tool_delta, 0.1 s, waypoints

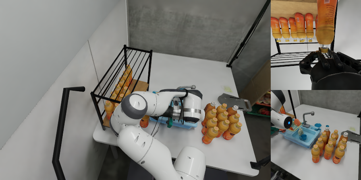R 64 822 552, -97 12 22, -22 -3 -97, 31. Camera 1152, 0 76 65, 100 0 0

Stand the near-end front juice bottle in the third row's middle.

R506501473499502497469
